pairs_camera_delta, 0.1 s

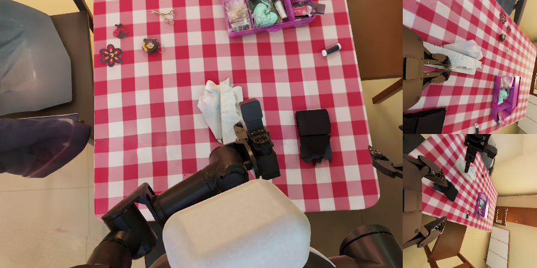R 451 2 913, -42 -55 72, 85 -51 11, 92. L 124 -31 1069, -9 -37 93, 96 -27 -1, 9. Camera 1093, 0 -21 -98

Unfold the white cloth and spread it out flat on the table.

L: position x=-7 y=+4 z=-5 rotation rx=-1.5 ry=-0.5 rz=+0.8 grip=-9
